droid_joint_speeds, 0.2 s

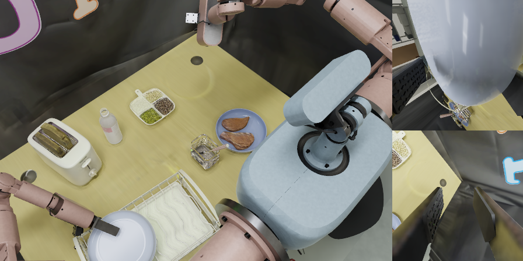R joints 8 86 24 -85 44 122 11, 556 -233 455, 64 -33 -69, 46 -56 69, 35. L joints -138 -62 143 -48 94 -109 59, 341 361 140, -62 -39 -68, 70 12 -70, 81. Camera -32 347 1131, 38 -37 -85, -69 -72 0

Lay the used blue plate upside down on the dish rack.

[0.00, 0.00, 0.00, 0.00, 0.00, 0.00, 0.00, 0.56, -0.20, -0.18, 0.03, 0.55, 0.12, -0.04, 0.31, 0.01]
